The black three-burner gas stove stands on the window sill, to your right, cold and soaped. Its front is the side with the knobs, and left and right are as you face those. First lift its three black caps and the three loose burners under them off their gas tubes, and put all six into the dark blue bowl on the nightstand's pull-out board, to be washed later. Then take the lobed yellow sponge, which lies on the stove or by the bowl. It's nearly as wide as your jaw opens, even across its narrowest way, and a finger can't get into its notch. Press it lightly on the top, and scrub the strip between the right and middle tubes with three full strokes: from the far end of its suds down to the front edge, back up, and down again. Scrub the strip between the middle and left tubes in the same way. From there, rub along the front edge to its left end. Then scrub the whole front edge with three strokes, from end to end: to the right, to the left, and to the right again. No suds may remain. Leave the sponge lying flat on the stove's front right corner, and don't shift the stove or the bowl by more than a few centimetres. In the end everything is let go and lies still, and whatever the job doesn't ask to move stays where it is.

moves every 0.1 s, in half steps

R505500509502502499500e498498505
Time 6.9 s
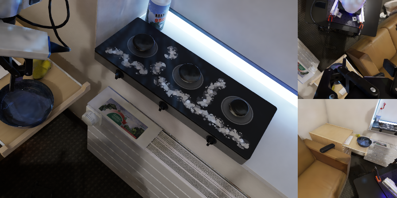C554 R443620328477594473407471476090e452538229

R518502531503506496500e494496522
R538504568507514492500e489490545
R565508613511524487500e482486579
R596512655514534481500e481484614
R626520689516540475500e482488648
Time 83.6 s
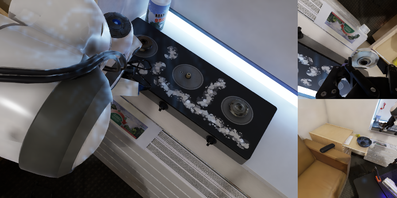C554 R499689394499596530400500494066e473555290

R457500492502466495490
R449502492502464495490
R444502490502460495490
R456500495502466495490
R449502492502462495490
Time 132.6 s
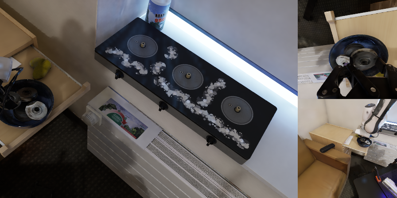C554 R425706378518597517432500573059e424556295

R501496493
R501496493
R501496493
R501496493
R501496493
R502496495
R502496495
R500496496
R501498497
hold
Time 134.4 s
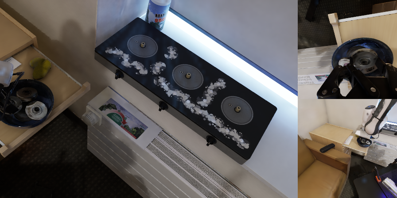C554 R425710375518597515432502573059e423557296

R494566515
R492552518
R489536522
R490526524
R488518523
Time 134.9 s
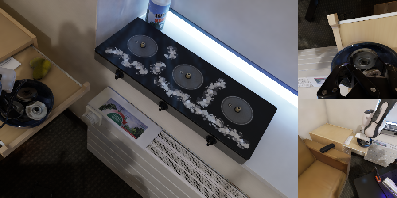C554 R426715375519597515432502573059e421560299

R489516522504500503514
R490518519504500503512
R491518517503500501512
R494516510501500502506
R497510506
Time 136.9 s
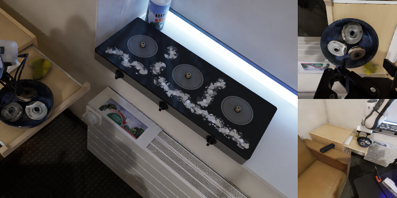C554 R426700388513596523418497558089e429555296

R520508585504444495500
R519512592506442494500
R519514595506442494500
R517516596506442494500
R515516597508440493500
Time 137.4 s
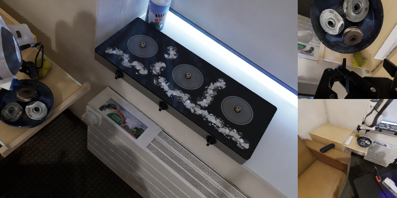C554 R429699403505595529404496528089e438560303

R516516599508440493500
R513516598508440493500
R513518598508442493500
R512518596506442494500
R510520572503458494500
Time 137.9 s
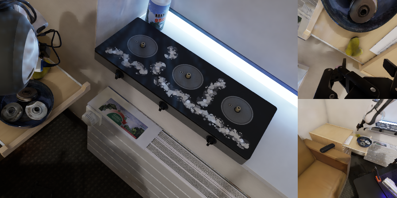C554 R432699420495594535400496496089e450567310

R508520564503460494500
R506520556503464494500
R503518551501464493500
R505518543501470493500
R507518537499474494500
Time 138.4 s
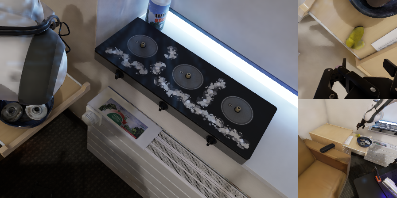C554 R433700429489593536402497478089e458574314

R506518531499476494500
R504518528499478494500
R505518525499480494500
R504518523499480494500
R504518520499480494500
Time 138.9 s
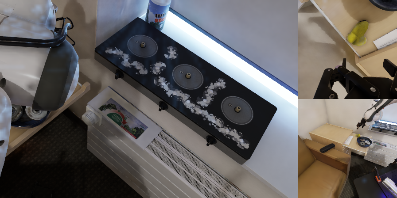C554 R434700434486592536405497470089e461578316

R504518519499482494500
R504518511499486494500
R501518506498488492500
R501518502498490492500
R500516500498492492500
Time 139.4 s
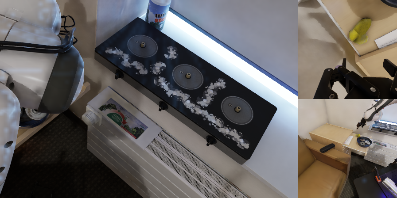C554 R434700436484592536406497466089e463580317

R502516499498492492500
R501516497498492492500
R501514497497494495500
R500510500
R499506503
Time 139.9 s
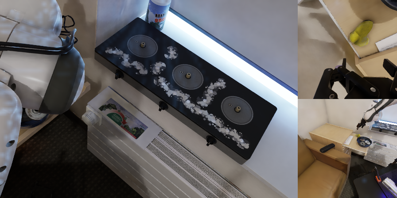C554 R434702435486593535407499463089e463581317

hold
hold
hold
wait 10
R501520497
R500540496
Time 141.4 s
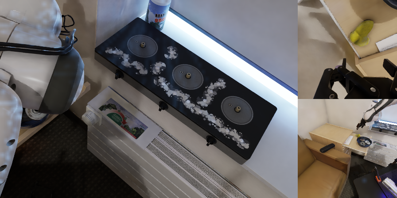C554 R434703436486593534407500463089e463582318

R500562496500502500500
R497574499
R494578506
R494572510505504502500
R493554513507504501500
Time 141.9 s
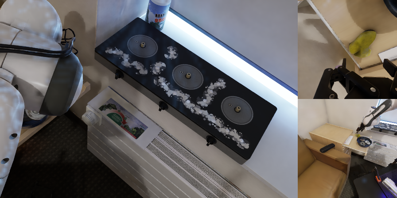C554 R435716433487594532407499463089e462588321

R494544515507504501500
R494536515505504502500
R494530515505504502500
R496528514505504502500
R496518514505504502500
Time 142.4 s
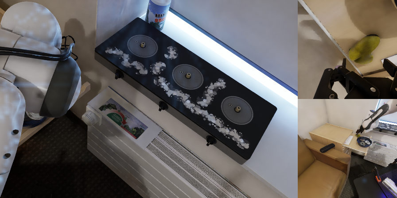C554 R435722433487594532407500463089e461593323

R496518514505504502500
R496516514505504502500
R495518512505504502500
R495520512505504502500
R494518510505504502500
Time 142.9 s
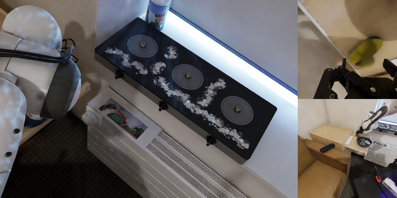C554 R435725433487594532407500463089e461595323

R495512512505504502500
R495506512505504502500
R495502512505504502500
R495500512505504502500
R497500511505504502500
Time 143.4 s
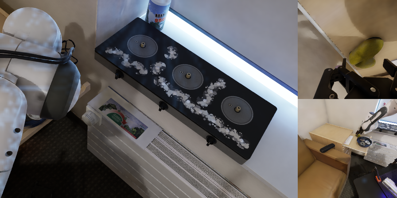C554 R435726434487593533407500463089e461597324

R495502507
R497502504
R499502503
hold
hold
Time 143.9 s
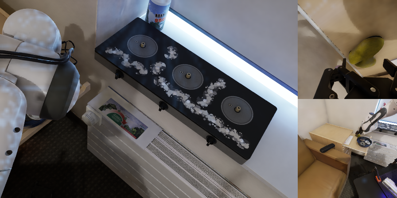C554 R434727434487593535406500465089e460597324

hold
hold
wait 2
R499500498500500500460
R499500498500500500460
R499500498500500500460
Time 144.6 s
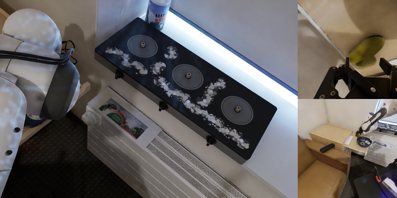C554 R434727435487593535406500465072e460597324

R499500498500500500460
R499500498500500500460
R500502496499500498460
R500502496497500499460
R500502496497500499463
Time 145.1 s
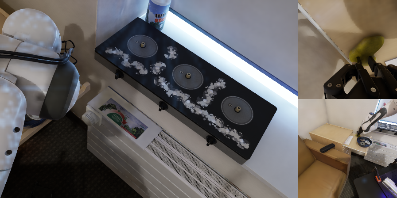C554 R434726435487592536406500465022e460597324

R502502495497500499473
R502502495497500499483
R502502495497500499493
R502502495
R502502495
R503502496
R503502496
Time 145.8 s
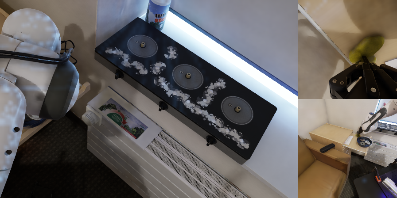C554 R434727435487593535406500465000e460597324

hold
hold
hold
R501470497
R501440497
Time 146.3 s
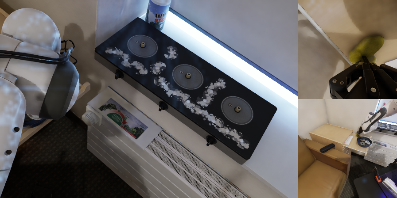C554 R434726435487593534406500465000e460596324

R499392498
R496350497
R514328492502502503500
R534322483502504503500
R572344473504508503500
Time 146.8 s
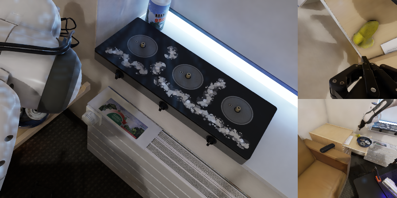C554 R438703437489593535406502466000e463583318

R601366467505510504500
R616386465505510504500
R620394465505508504500
R607410470505506504500
R589422475506504503500
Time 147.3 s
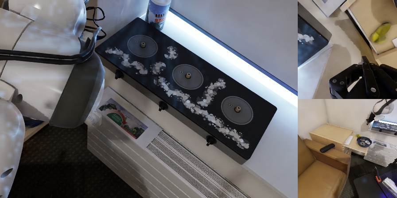C554 R462685433493593537403502476000e471570308

R575434479506502503500
R546450484506498503500
R550462486506502503500
R559470487508508502500
R574474489510512501500
